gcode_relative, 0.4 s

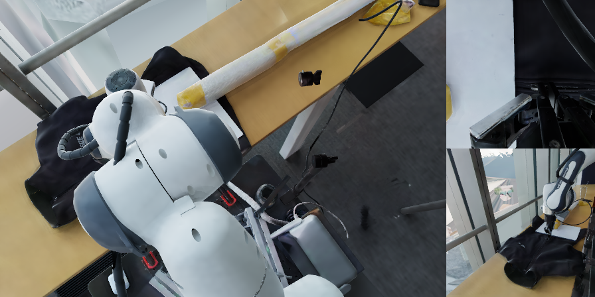R 587 -40 42, 0 0 -100, -1 100 0, 8. Camera 142 6 1091, 25 -18 -95, -58 -81 0

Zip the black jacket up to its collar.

G91 G1 X-0.8 Y42.3 Z0.5 A0.0 B-0.1 C-0.1 S0.0
